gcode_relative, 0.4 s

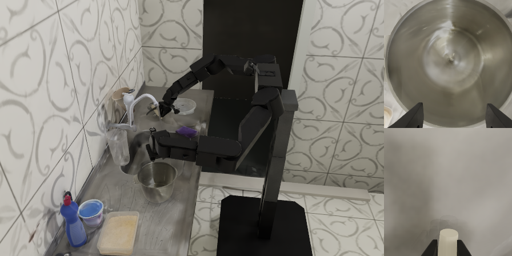R 618 -265 42, 40 24 -88, 43 80 42, 13. L 477 416 252, 18 -32 -93, -87 -50 0, 43. Camera 161 1562 1226, 11 -82 -56, -99 -14 0

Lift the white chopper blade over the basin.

T1 G91 G1 X-1.6 Y-1.5 Z-6.0 A0.1 B-0.2 C2.8 S0.0
T2 G91 G1 X0.0 Y0.0 Z0.0 A0.0 B0.0 C0.0 S45.1
